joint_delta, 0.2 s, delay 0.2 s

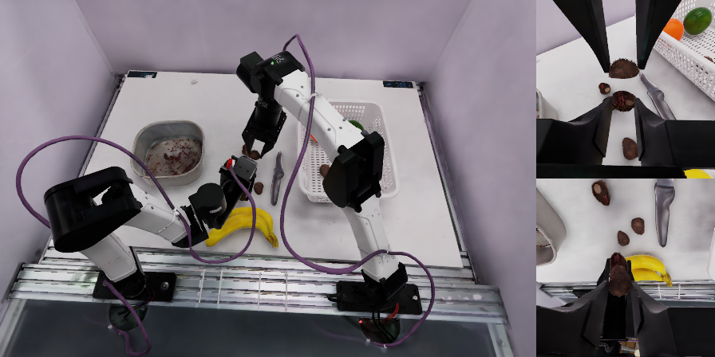R joints 39 129 137 -88 -4 58, 316 11 173, 9 16 -98, -30 -94 -18, 29. L joints -57 95 23 69 -34 10, 293 32 125, 92 -40 -3, -40 -90 -19, 29. Camera -164 -49 821, 52 3 -85, 5 -100 -1

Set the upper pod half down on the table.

R495510509507490499496 L500500500500500500497
